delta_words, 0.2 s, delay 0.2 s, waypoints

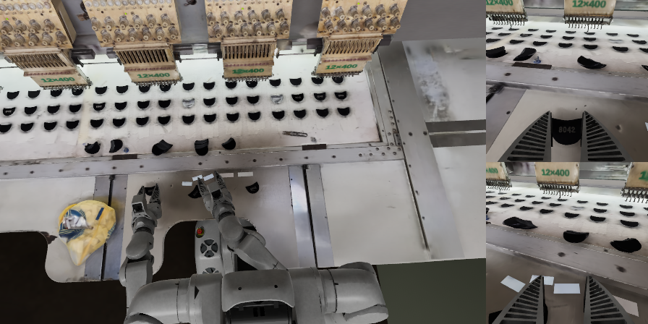R -140 1197 386, -34 53 77, 92 1 40, 62. L -371 1201 342, -15 57 81, 98 -1 19, 46. Camera 1214, 0 94 35, 100 0 0

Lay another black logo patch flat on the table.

R right 0 tipaway 0 open 1 L left 1 up 2 tipaway 0 open 13
